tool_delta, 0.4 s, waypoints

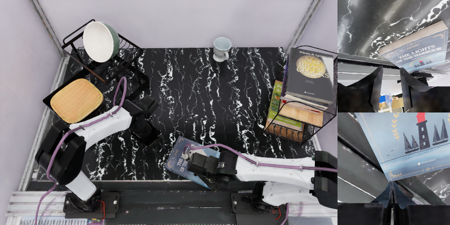R 148 924 236, -12 97 21, 69 -7 72, 0. L -52 892 359, 28 96 -4, 76 -20 62, 27. Camera 975, -1 86 50, 100 1 0

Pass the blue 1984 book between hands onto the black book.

R500500500500500500500 L508515499467491537517
